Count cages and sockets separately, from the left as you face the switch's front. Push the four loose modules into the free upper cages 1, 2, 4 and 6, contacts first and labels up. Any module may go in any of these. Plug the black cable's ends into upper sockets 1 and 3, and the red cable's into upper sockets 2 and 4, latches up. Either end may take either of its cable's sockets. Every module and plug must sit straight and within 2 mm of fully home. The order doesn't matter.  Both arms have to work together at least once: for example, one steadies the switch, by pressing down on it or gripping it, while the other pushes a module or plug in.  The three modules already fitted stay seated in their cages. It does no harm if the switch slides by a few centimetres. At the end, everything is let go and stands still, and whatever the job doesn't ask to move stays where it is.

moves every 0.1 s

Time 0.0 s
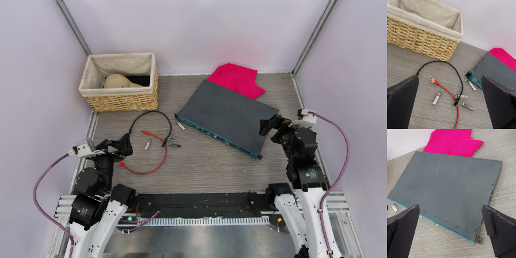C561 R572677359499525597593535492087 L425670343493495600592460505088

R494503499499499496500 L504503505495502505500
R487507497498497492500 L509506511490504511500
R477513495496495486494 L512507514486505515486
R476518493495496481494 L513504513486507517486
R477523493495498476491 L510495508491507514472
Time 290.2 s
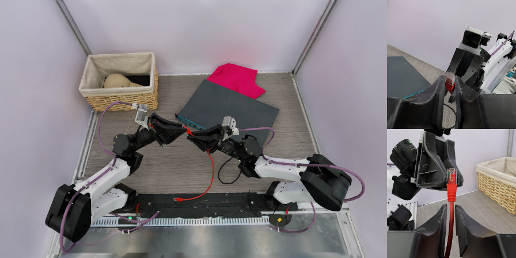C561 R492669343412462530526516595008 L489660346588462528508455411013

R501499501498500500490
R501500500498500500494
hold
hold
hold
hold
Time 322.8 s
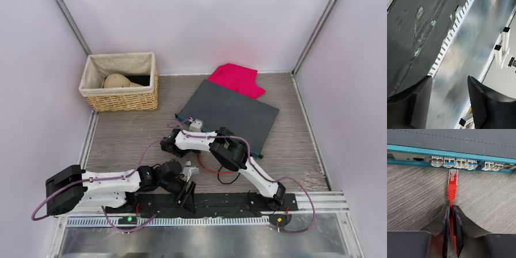C561 R507738369555555563583475450004 L494724290576556469544419461049

R531475501488517503497 L503480542518500488500
R543466508487521504497 L503494542521501488500
R553459506490520506497 L503506539523503488500
R557451502494517507497 L506510540524504487500
R566450495500510506497 L506515538524505487500
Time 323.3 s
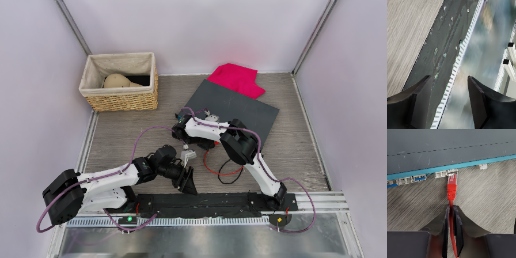C561 R521734364562571533570468436004 L497720307585550484534424444049

R567454490505505506497 L504519536524506488500
R560460482511497506497 L503523534524508489500
R555465478515492506497 L504523535525509489500
R555467467516487503497 L512518540527511485500
R537470470523482509497 L518513544529513482500
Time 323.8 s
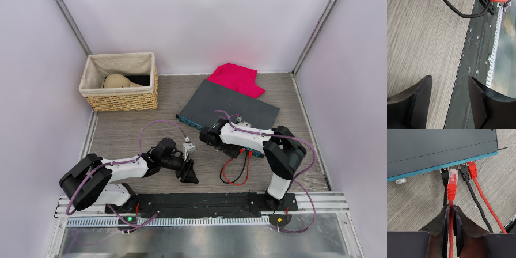C561 R547726347556576533571476434004 L499729323589545490523437426049

R514472479526479515497 L528500547532514478500
R499473484527476516497 L539484551534514474500
R489481496524479516497 L548466554537514470500
R485490502522482514497 L550461554537512469500
R484498515518489510497 L545465553536511470500
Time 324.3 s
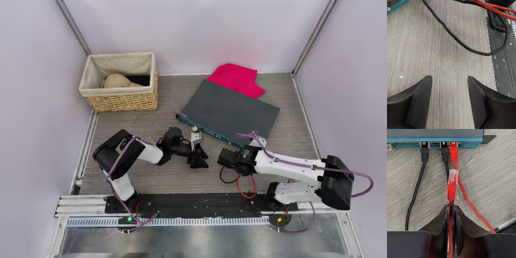C561 R550724335530578555587501451004 L513728342596524488498462407049

R481502524516494507497 L541471553536510471500
R483498530515499505497 L530479545531508475500
R487494530514501504497 L521484537527506479500
R490489527513501504497 L510487520519504486500
R492486522513500503497 L504490509513503491500
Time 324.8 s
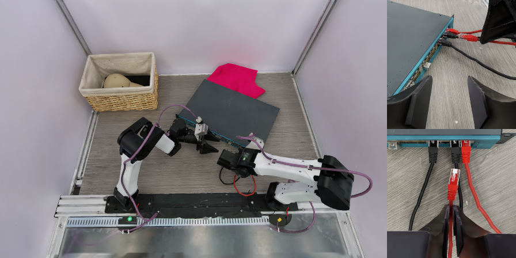C561 R548728338526577558587506452004 L524723357599504484484493402049

R492486519512499502497 L500493503508501495500
R493486518512498501497 L499497502505500497500
R493485517511498501497 L499500502503499498500
R493486516511498501497 L499501503
R494486514510499501497 L499503502
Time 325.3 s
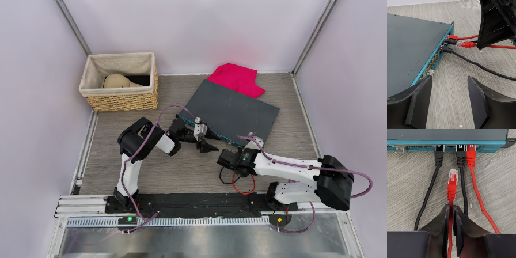C561 R547728340525575561588509453004 L525721357598500483483500402049

R496487512508500501497 L498504502
R499489509506500500497 L499504501
R499491507505500500497 L499502501
R498492504503500501497 L499502500
R498495503 L499502500
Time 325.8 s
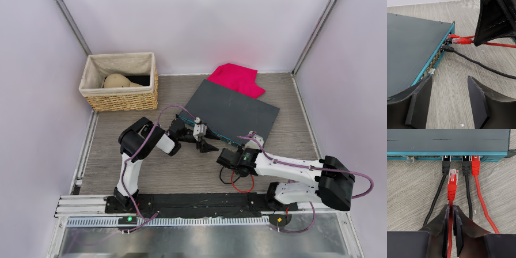C561 R547725343525571566588512454004 L524721358599500483483500401049

R499497501 L499502500
L499502500
L499502499
L499502499
L499502499
L499502499
L499502499
L499502499
hold
R500501498
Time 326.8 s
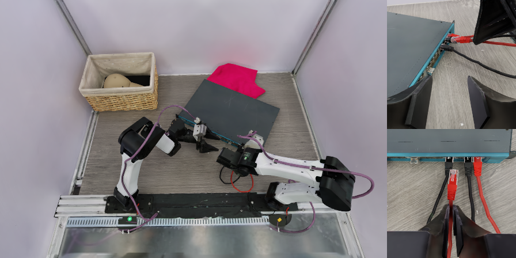C561 R546725343524571567588513454004 L524722358599500483483500401049

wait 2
R504503498502496497497
R507505496505491494497
R509507499504491494497
R510509503504494494497
R509510509503498496497
R508511512503499497497
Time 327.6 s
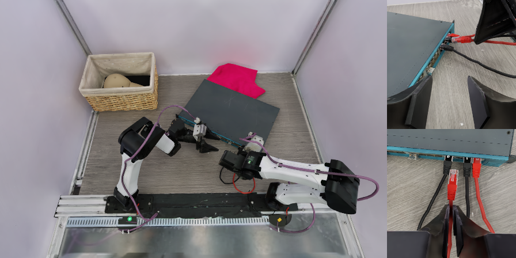C561 R548726342521569570592511461004 L524722358599501483483500401049

R509512510502500497497
R507510509502499498497
R504508507
R504508506
R503507504
